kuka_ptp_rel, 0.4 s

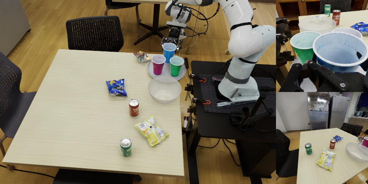R joints -55 55 -9 -91 45 78 16, 352 -303 124, 22 93 -29, 97 -24 -1, 81. Camera 467 919 1077, 5 -66 -75, -100 -8 0

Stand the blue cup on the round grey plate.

PTP_REL {A1 -0.49, A2 -0.20, A3 0.68, A4 -0.18, A5 -0.41, A6 0.46, A7 0.09}
GRIP(81.8)
